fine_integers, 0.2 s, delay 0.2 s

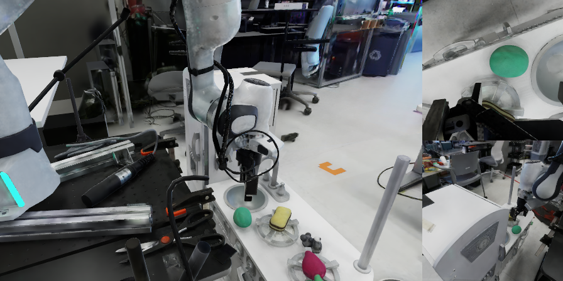R 538 36 136, -2 4 -100, 31 95 3, 87. Camera 195 -563 667, 32 83 -46, 93 -36 0
53772,3567,13589,-4900,-30778,-505,8736

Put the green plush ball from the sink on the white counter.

53680,3476,13883,-4920,-30715,-362,8734
